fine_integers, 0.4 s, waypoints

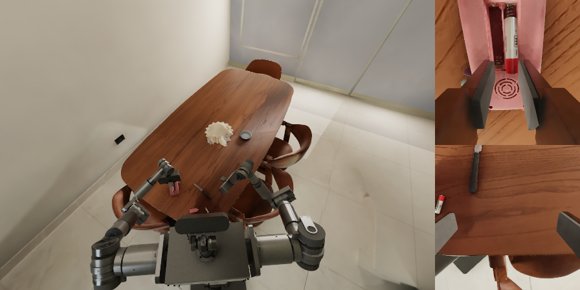R 430 -97 179, 26 29 -92, 74 -67 0, 79. L 530 286 51, -1 0 -100, -13 99 0, 17. Camera -106 -49 1295, 62 -2 -78, -6 -100 -3
43032,-9721,17921,-26766,-11913,-5400,7909,53013,28560,5142,2026,-31267,-32,1703

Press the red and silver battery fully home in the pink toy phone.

42800,-9488,17722,-26716,-12065,-5400,8000,52118,28648,4236,2591,-31282,83,0
